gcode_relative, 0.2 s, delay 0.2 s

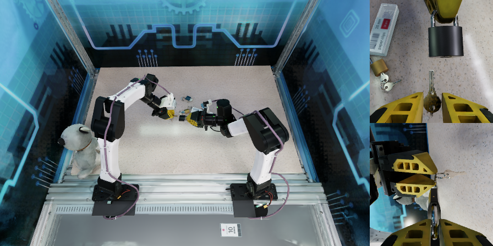R 323 -21 108, 19 96 -22, -7 -21 -97, 4. L 358 63 93, -17 -68 -71, -97 22 2, 16. Camera -190 -7 946, 51 0 -86, -1 -100 -1

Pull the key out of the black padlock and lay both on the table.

T1 G91 G1 X0.0 Y0.0 Z0.0 A0.0 B0.0 C0.0 S0.0
T2 G91 G1 X-0.3 Y-0.4 Z-0.1 A0.0 B0.0 C0.0 S0.0
